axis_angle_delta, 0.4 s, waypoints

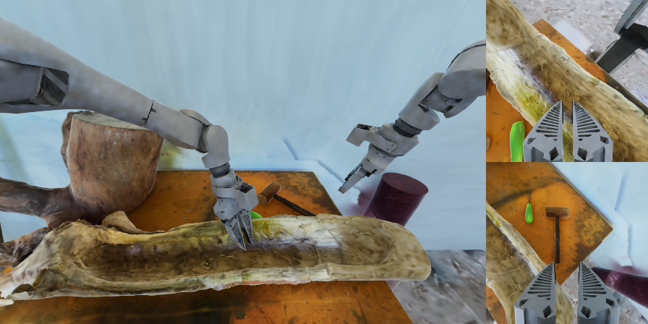R 380 -343 206, 30 17 -94, 74 -66 12, 59. L 236 10 88, -23 -29 -93, -74 67 -2, 22. Base. Camera -117 24 581, 87 -1 -50, -1 -100 1

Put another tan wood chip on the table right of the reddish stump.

right position: 0.0 0.0 0.0; gripper: 6.0
left position: -2.8 -2.8 -3.7; rotation: 0.05 0.74 -0.67 1.6; gripper: 1.7
base: 0.0 0.0 0.0
